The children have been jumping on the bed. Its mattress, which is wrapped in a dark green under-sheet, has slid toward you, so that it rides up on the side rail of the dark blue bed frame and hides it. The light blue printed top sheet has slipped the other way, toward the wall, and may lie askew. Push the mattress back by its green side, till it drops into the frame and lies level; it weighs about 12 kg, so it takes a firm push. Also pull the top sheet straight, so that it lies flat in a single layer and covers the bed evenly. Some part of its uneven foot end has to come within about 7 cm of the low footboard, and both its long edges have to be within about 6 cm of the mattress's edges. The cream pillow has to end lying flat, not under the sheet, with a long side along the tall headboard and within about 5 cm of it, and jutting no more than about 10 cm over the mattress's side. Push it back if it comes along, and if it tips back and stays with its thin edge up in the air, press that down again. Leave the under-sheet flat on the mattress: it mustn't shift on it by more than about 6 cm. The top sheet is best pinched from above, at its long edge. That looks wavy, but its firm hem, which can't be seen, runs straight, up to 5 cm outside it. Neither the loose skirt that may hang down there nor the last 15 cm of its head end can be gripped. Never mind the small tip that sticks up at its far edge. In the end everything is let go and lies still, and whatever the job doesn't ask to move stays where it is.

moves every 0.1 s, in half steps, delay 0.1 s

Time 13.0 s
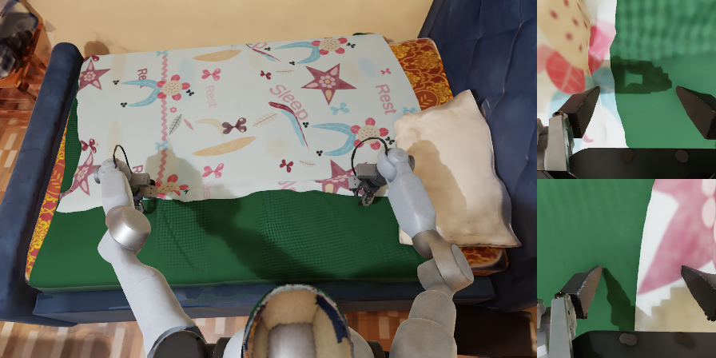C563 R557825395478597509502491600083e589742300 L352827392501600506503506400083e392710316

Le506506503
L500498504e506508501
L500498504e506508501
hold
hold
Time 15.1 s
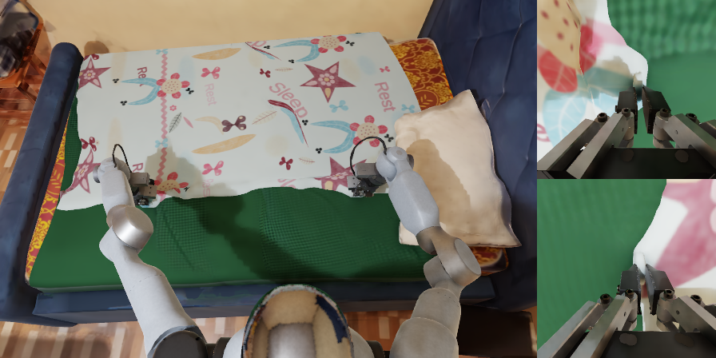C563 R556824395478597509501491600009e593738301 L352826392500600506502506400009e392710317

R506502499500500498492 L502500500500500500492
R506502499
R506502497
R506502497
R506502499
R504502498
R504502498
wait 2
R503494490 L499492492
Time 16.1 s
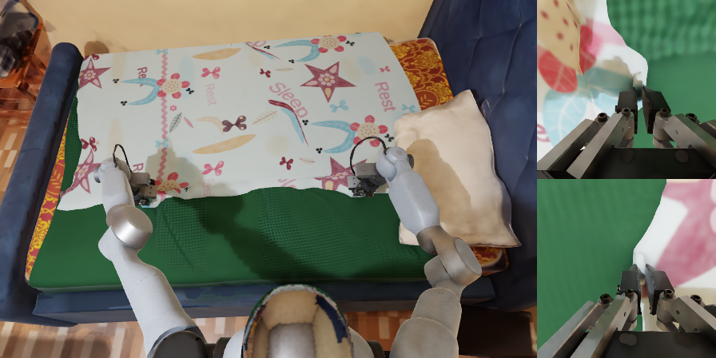C563 R556824395478597509501491600009e593738301 L352826392500600505502505400009e392708317

R502488482 L498486484
R499488472 L497488472
R497490468 L496492464
R496494460e538490474 L495496456
R495494454e541486472 L493498450
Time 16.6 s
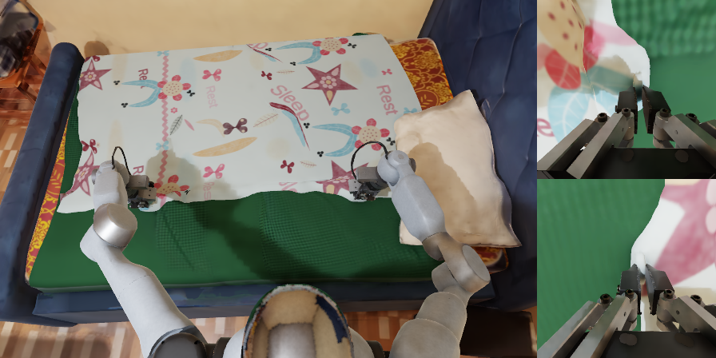C563 R557822390479597510501490599009e598738296 L353823388500600507502507400009e386698314

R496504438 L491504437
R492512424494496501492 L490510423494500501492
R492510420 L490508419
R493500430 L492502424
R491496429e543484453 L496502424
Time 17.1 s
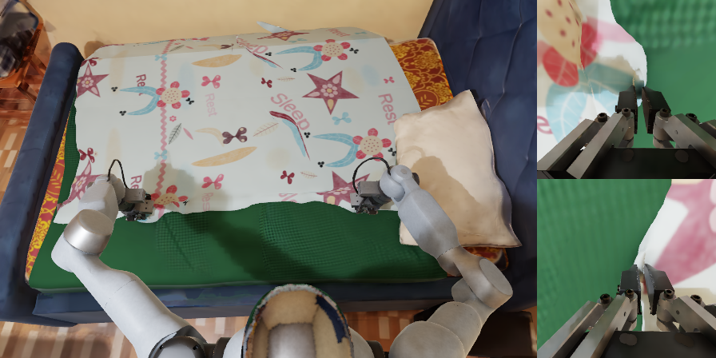C563 R558822375480598509501491600005e608737287 L351823374500600506502506400005e378688306

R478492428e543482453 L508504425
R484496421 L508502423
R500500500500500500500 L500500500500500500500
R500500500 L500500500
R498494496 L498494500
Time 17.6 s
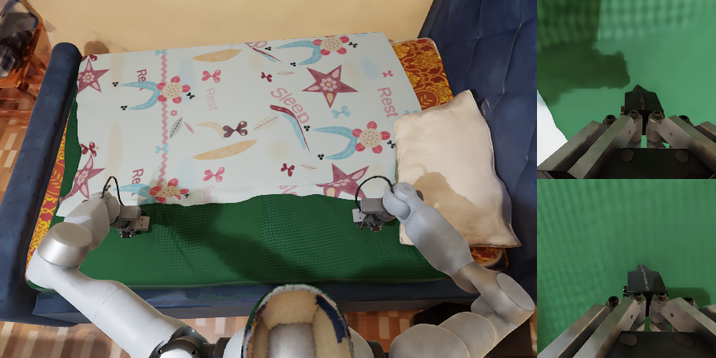C563 R560823365481598510502490600000e615735277 L350822364499600507501507400000e371682297

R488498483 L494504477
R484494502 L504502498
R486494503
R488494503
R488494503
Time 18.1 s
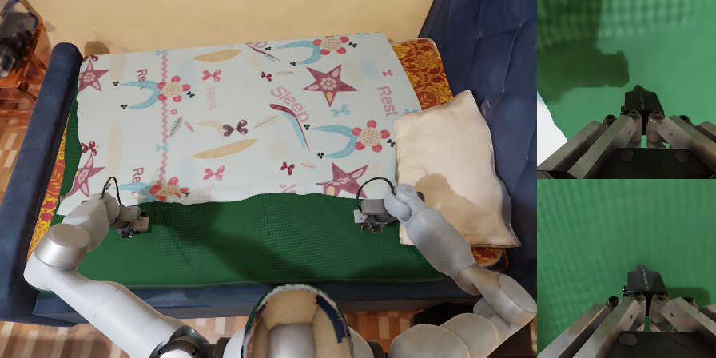C563 R559823362481598509502491600000e616734277 L349823360499600506502506400000e371681297

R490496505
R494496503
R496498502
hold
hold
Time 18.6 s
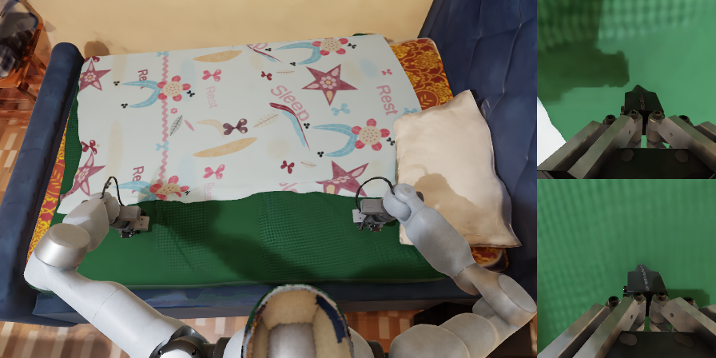C563 R558823362480598509502491600000e615735278 L349823360499600506502506400000e371681297

hold
R487488509498498500514 L505492508498500500514
R476476519498498500512 L512486515498500500510
R455464535496498500531 L522476534498500502528
R442462542494498501524 L527470543498500502521
R425476556494498501530 L540478560496500502531
R422494560492498501519e437490589 L543488566494500503520
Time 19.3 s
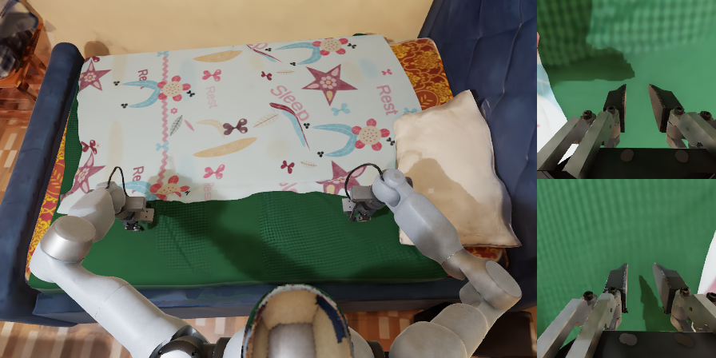C563 R547815370478597506500494600032e608735288 L355819367498600503502503400031e375680302

R420504559492498501526e429484590 L545498570494500503528
R428504564492500497518 L539500566496498504519
R428504560492500499525 L537502565494500505529
R430504558492498499517 L539504564494500503520
R446520546492500499518 L525518550498500502516
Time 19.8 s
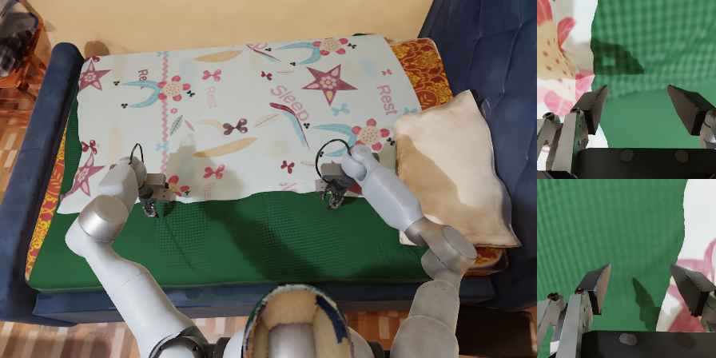C563 R524814387477597499497501600073e588732309 L370818385496600497502497400077e388687316

R460532536494500499511e432480545 L511530533500498502507
R488544517496502498506e462486524 L499538510
R507548505 L499534506
R510538497 L494524501
R503528492 L496516502
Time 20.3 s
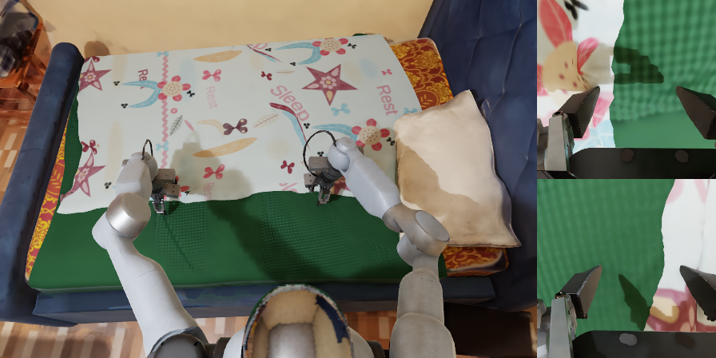C563 R518822393477597496498503600083e576730316 L371826389496600496503497400083e394696321

R502516496 L498506502
R503510494e502494502
R503506494e504494502
R508504499
R504502500
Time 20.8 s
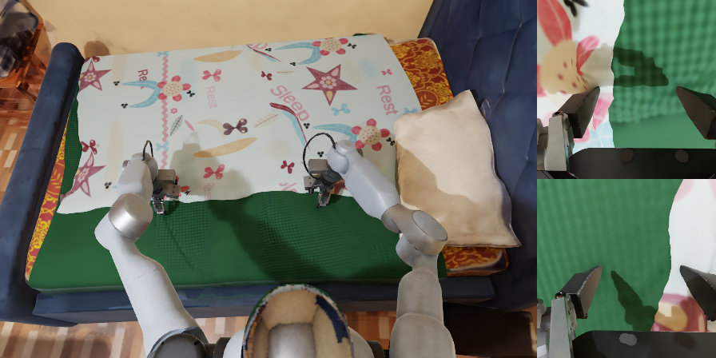C563 R518823392477597496498504600083e575730316 L371827390496600497503497400083e395698321

R504502500
hold
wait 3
R500504500
R498510500
R498516500 L500502498
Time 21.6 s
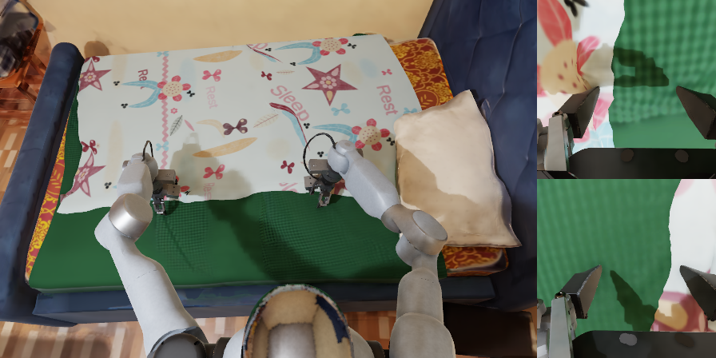C563 R518824392477597496498504600083e575730316 L371827390496600497503497400084e395698321

R498518496
R497516494
R497514494e500496502
R499510494500498500481e502494504 L500500500500500500480
R501504494500498498481 L500498500500500500480
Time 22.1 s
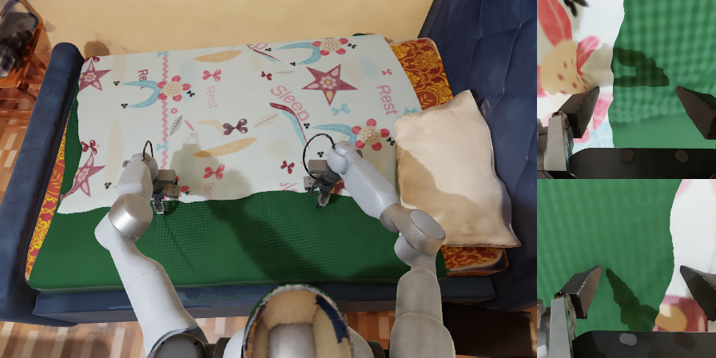C563 R518825393477597497498503600081e574730317 L371827390496600498503498400081e395698321

R501500492498498498466 L500496496498502500466
R503504488498498500475 L499498492496502500476
R503506486498500500464 L499498490496500500465
R503506488498500498475 L499500490498500500476
R501508490498500498460e502492504 L499500490498500500460
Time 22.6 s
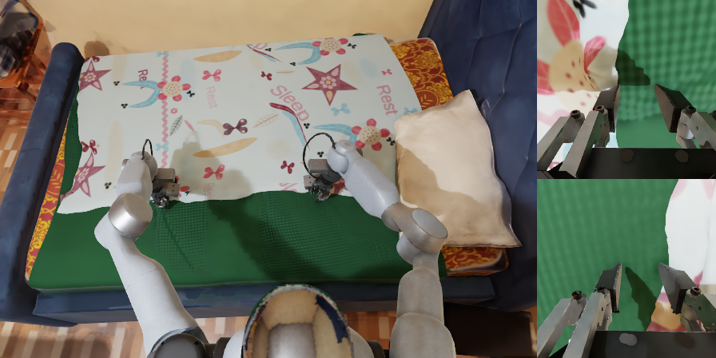C563 R518824393477597497497502600036e575729317 L371826390496600498502498400035e395697321

R502506498500500500469e503488506 L499500494498500502471e509492505
R504506502500498498479 L500498502500500502483e511494507
R504504504502500498492 L502496502500500500492
R504502502502500498492 L502496502500500500492
R504504502502500500492 L502498502500500500492
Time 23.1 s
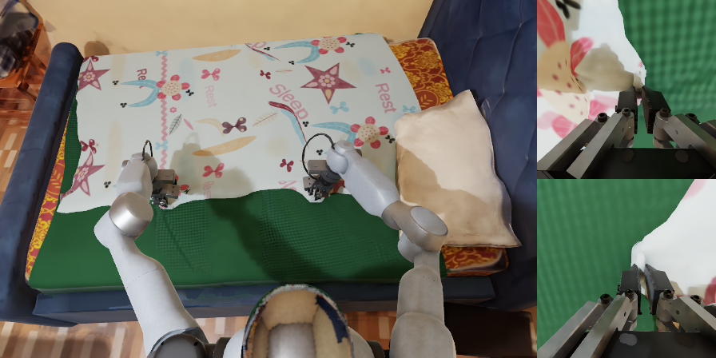C563 R517824392477597496497504600009e576727318 L371826389495600497502497400009e395696321

R504508502
R502508500 L502500502
R500500500 L500500500
hold
hold
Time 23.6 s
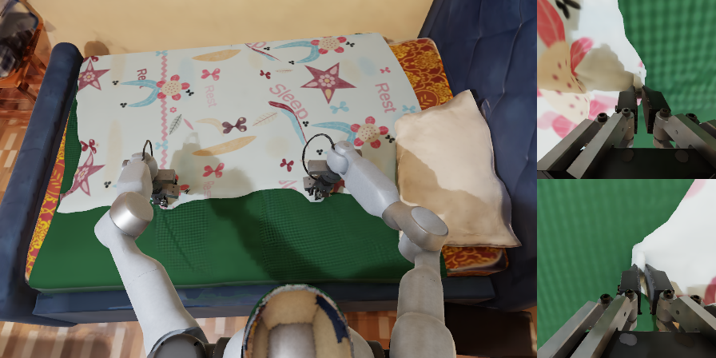C563 R517825392477597496497503600009e576728318 L371826389495600497502497400009e395696321

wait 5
R501500492 L499500494
R500502484 L501502488
R498506484 L501504488
R496510480 L499506486
R497510474 L498506482
R495510474 L498506484
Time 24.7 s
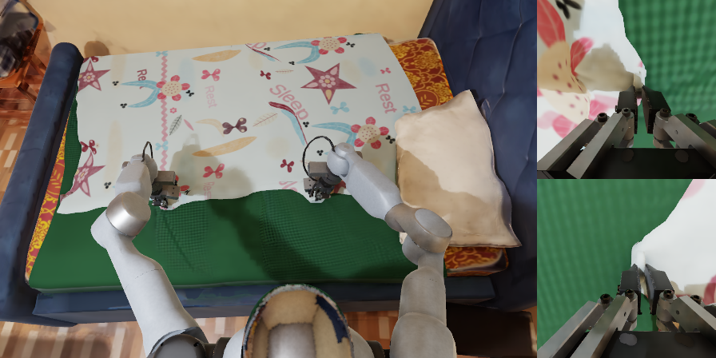C563 R518824391477597498497502600009e578728317 L371826388495600498502498400009e394694321

R495510472 L498508482
R497510468e517498494 L498508478
R497510470e512496497 L498508478
R497512468494498501492 L499508474
R496514464494498501492 L499510470
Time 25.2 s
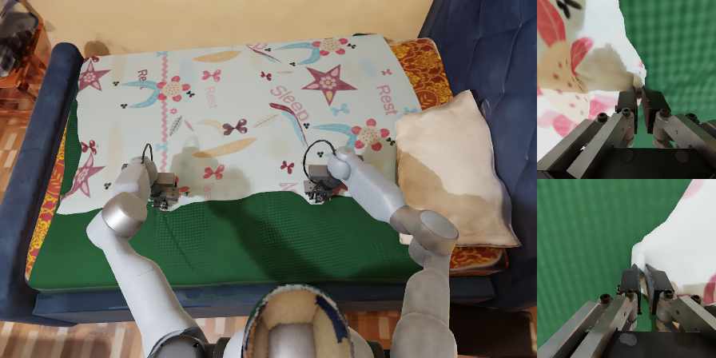C563 R518824389477597500498500600009e582728315 L371826387495600499502500400010e393692320

R496516460494498499492 L498512466
R493518456494498499492 L496512462
R494516458494498501492 L496510464
R496516458494498501492 L498510464
R494514458494498501492 L498508464
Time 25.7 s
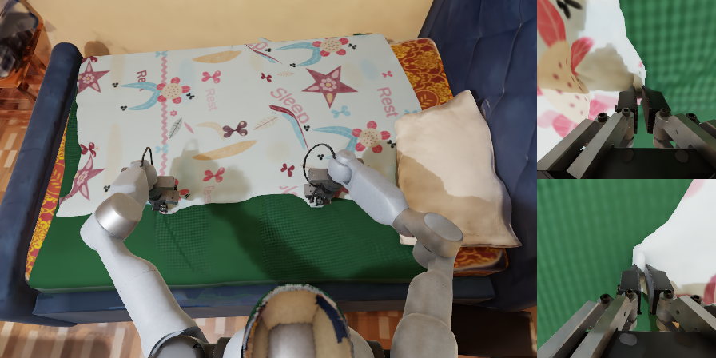C563 R518825385477597500498500600009e585728314 L371826383496600499502499400009e391690318

R494514458494498501492 L496508464
R494514460494498501492 L497510466e498490498
R496514460494498501492 L497510468e498490498
R496512460494498501492 L497508466
R496512460 L498506466
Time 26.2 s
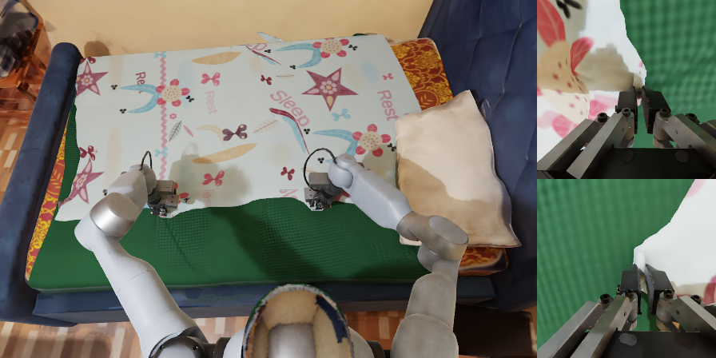C563 R518825381477597499498500600009e587729312 L371826379496600499502499400009e389687317

R496514460 L499506468
R496514462 L497508468
R496512460 L497508468
R496512460 L497508468
R496512462 L497508468
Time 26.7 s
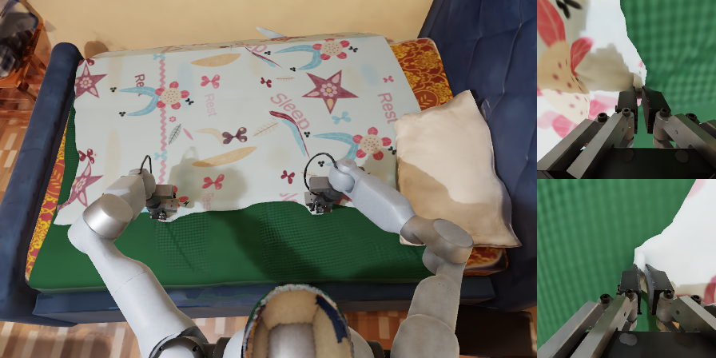C563 R518825378477597499498501600009e590729310 L371826376496600499502499400009e388684316

R496512462 L497508468
R496512462 L497506468
R496510460 L497506468
R496510462 L497506470
R496512462 L497506470
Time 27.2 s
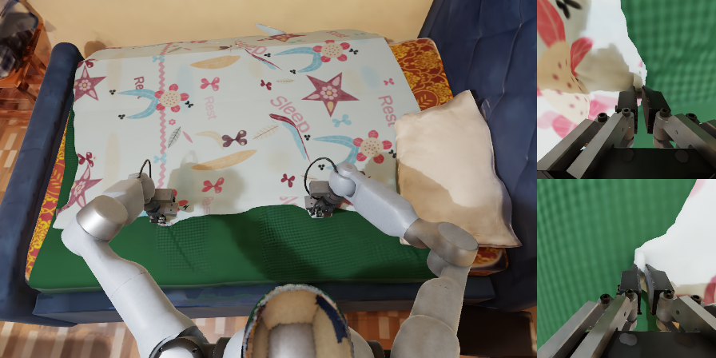C563 R518825373477597499497501600009e593730308 L371826371496600498502499400009e386682314

R496512462 L497506470
R496512462 L497506470
R496510462 L497504470
R496510462 L497504470
R496510462 L497506472
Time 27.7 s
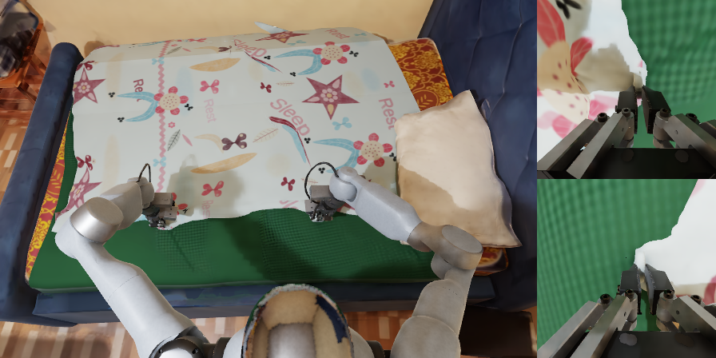C563 R518825370477597499497501600009e595730306 L371826367496600498502498400009e384680312

R496510462 L497506472
R497510468 L498506478
R497508468 L498504478
R497508466 L498504476
R497510470 L496504478
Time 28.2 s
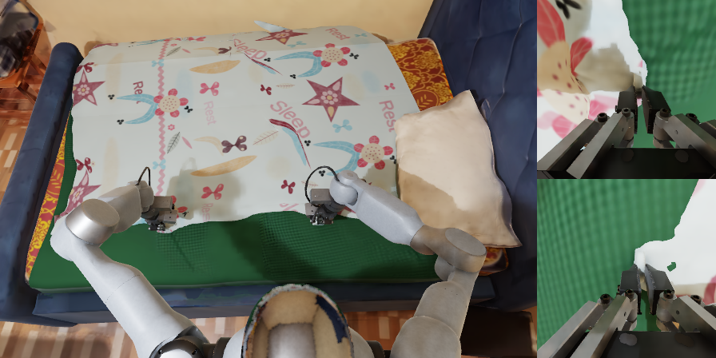C563 R518825367477597499497501600009e596730305 L371826365496600498502498400009e383679311

R496510476 L497506486
R496510480 L497506488
R496508480 L497506488
R496508480 L497506488
R500500500500500500492 L500500500500500500492
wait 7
R499498488 L499498490
R498494480 L498494482
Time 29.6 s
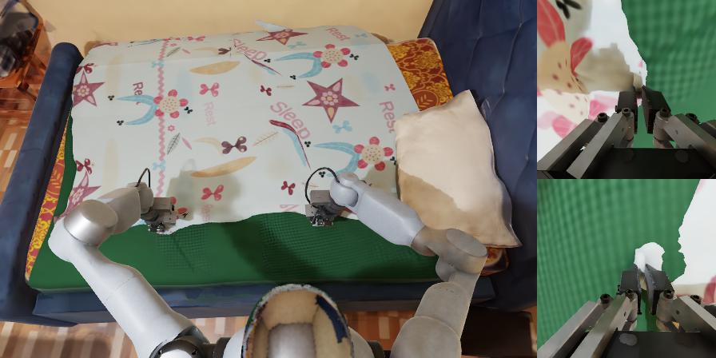C563 R518825366477597499497501600009e597730304 L371826364496600498502498400009e382678310

R497494466 L497494468
R493496456 L496496460
R492498445 L495498452
R492500439 L492498446
R491500431 L492500441
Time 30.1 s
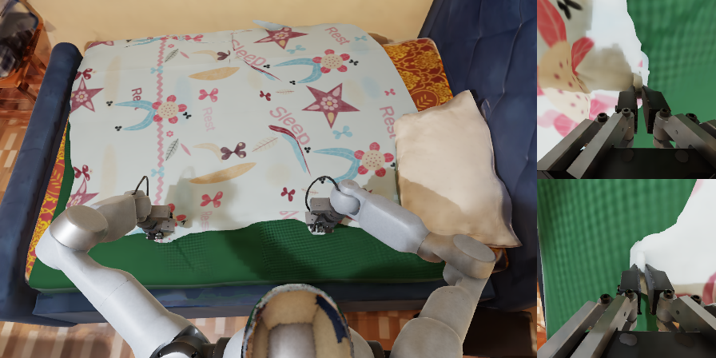C563 R518824356478597499498500600009e602732299 L371825353496600498502498400009e378675304

R491498429 L494500438
R492498426 L493500436
R490498427e456652364 L494498438
R490498427e436670348 L492498441
R490498419496512502491e440646347 L490498439
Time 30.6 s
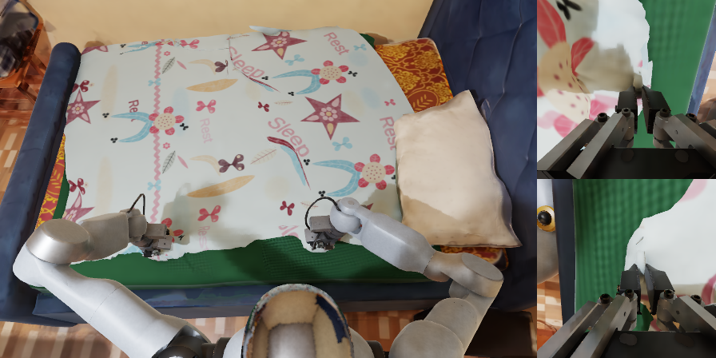C563 R517824344478598499493499600010e604739288 L370825339496600498502498400009e372671296

R495498412494512505492e463592371 L495500436e473494451
R492496418496506504492 L494498442e473496449
R489496433 L493498448502500500492
R489498437 L491498451
R493498448 L492498461
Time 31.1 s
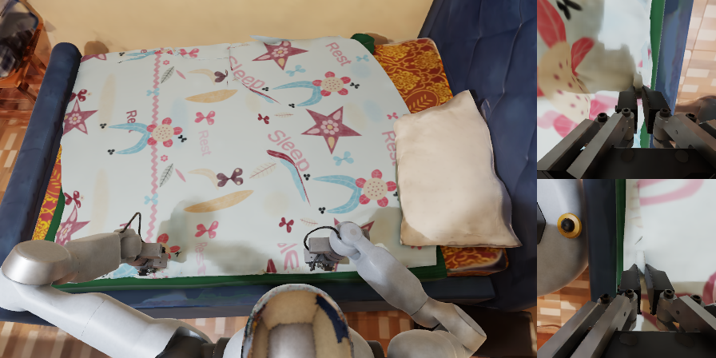C563 R515824326478598500498500600009e595759262 L369825324496600498501498400009e366669285

R494496458 L495500468
R495496470 L496498480
R496498476 L495498486
R494498484 L496498496
R495498490 L496500500
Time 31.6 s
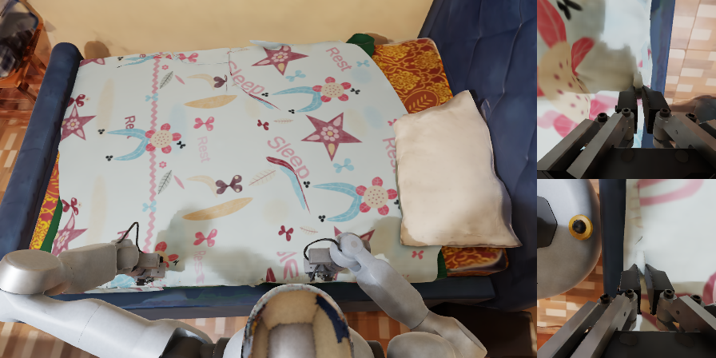C563 R515824319478597499498500600009e594761255 L368825317496600498501498400009e365668280

R497498494 L496500504
R497498494 L496500504
R497498494 L496498504
R497498494 L496498504
R498498496 L496500504
R498498496 L496500504
L498498504
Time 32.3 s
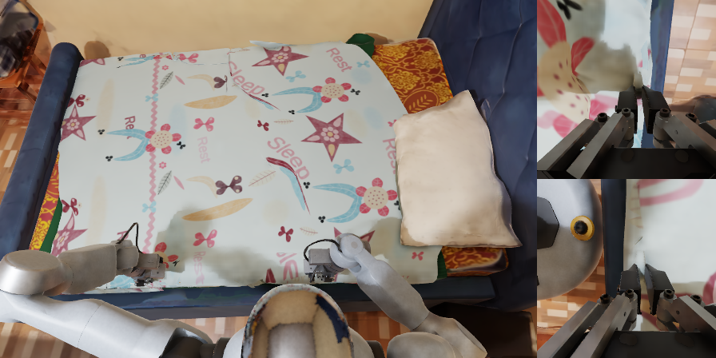C563 R515824318477597499499501600009e594761254 L368825317496600498502498400009e365668280

L498498504
L498498504
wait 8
R500500500500500500514 L500500500500502500514
R500498500500500500511 L500498500500502500512
R502484502502502502531 L500484500498500500532
R505472508509504505525 L499472494498500500524
R507454509511504509540 L503458492498500500540
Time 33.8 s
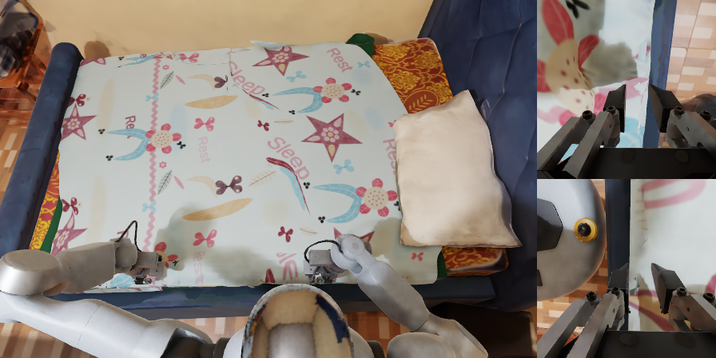C563 R514821317475597500499500600038e596760251 L367822319496600499501499400039e365664279

R509444507513504511530 L504450483498500500529
R523432512517506510535 L505438471498500500533
R533426509517508512521 L505432455498500498520
R537428512517508512523 L505438449498500498522
R539436510517506510515 L503446451498500500514
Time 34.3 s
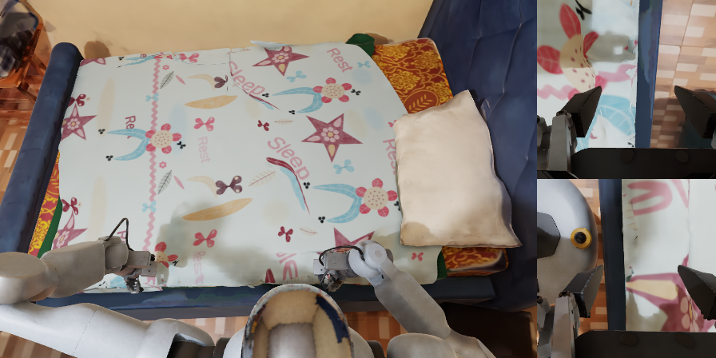C563 R519807317466593510504490599082e602757243 L367807314495600499502499400083e369652274

R531452509513504507514e535468464 L506462461498500498513e515460474
R523466508509504505508e528472481 L507476471498500498507e510474479
R513484511506502501500 L504490479
R507494509 L503498488
R503498508 L503502492
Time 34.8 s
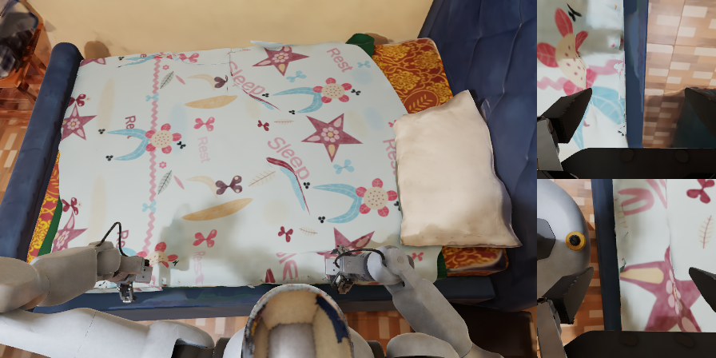C563 R524799317461591517507484598098e608751235 L367800308496600499502499400098e372643269

R503498508 L503502492
R503498508 L503502492
R503498506 L503502492
R502498504 L501502494
R500498504 L499500494
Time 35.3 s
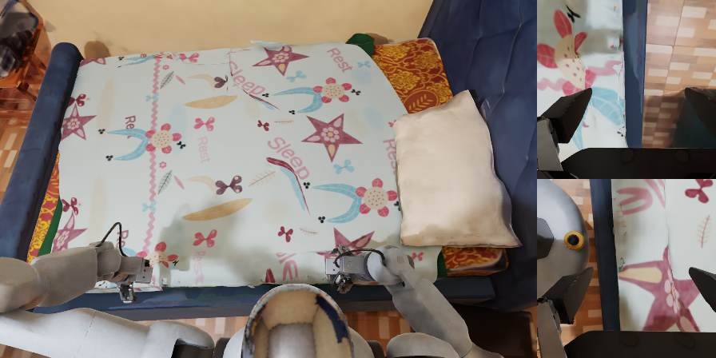C563 R524799318462591518507483598098e608751235 L367800308496600499502499400098e372643269

L500500496
hold
hold
hold
hold
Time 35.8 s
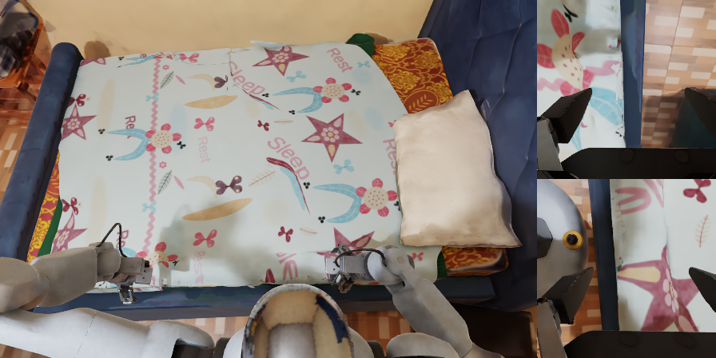C563 R524798318462591519507483598098e608751235 L367800307496600498502498400098e372643269

hold
hold
hold
hold
hold
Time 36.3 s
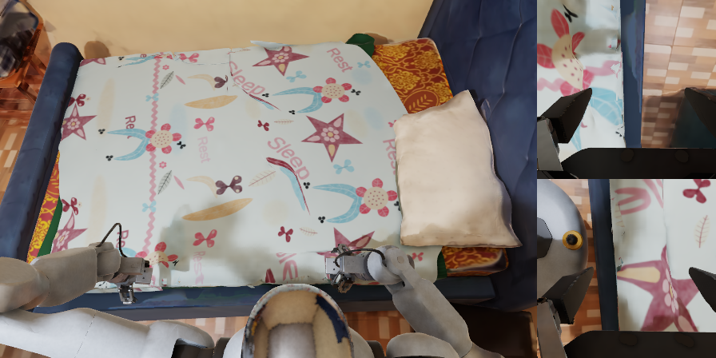C563 R524798318462590519507483598098e608751235 L367800307496600498502498400098e372643269

hold
hold
hold
hold
hold
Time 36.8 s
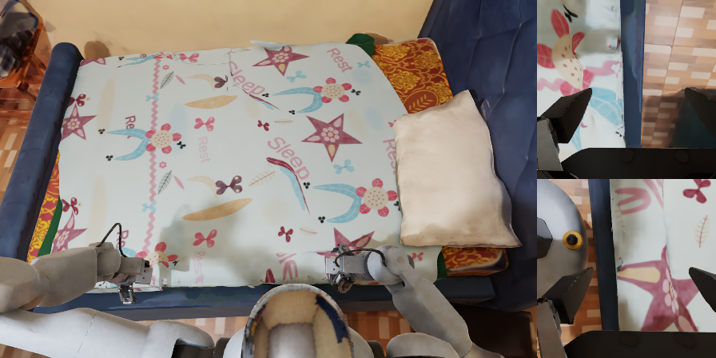C563 R524798318462590519507483598098e608751235 L367800307496600498502498400098e372643269

done
